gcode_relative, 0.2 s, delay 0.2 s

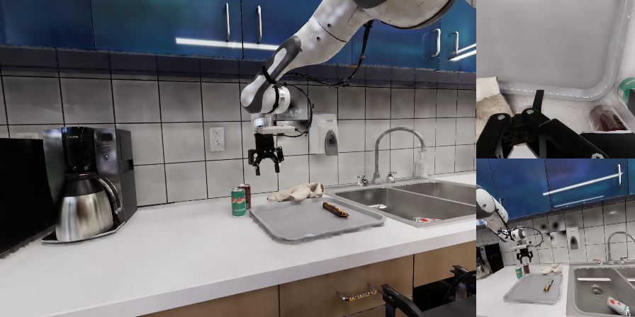R 646 141 159, -11 -5 -99, -16 99 -3, 85. Camera -58 426 282, 97 -23 -7, -23 -97 -4

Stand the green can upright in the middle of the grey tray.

G91 G1 X4.6 Y25.2 Z-1.1 A0.1 B-0.8 C-1.1 S84.4
